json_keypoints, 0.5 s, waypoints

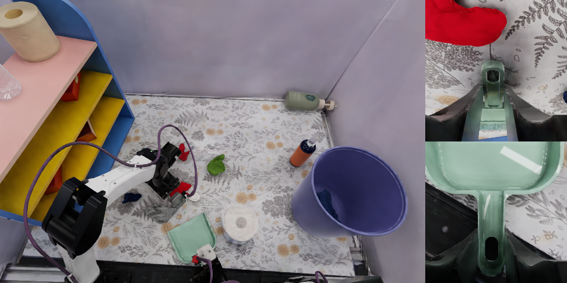R 52 -36 32, 62 35 -71, 49 -87 -1, 27. L 341 159 13, 0 1 -100, -77 64 1, 21. Camera 48 -37 864, 49 0 -87, 2 -100 2
{"right": {"points": [-21.5, -78.7, 117.1, 41.0, -16.2, 32.6, 63.7, -56.8, 32.2]}, "left": {"points": [341.1, 157.6, 132.6, 325.5, 172.0, 12.7, 356.5, 146.0, 12.4]}}

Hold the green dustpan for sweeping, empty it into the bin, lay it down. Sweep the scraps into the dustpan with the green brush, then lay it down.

{"right": {"points": [-22.0, -83.2, 168.9, 43.1, -36.2, 79.2, 53.6, -53.2, 80.1]}, "left": {"points": [333.1, 156.8, 201.7, 311.6, 154.6, 83.3, 327.3, 142.2, 82.3]}}
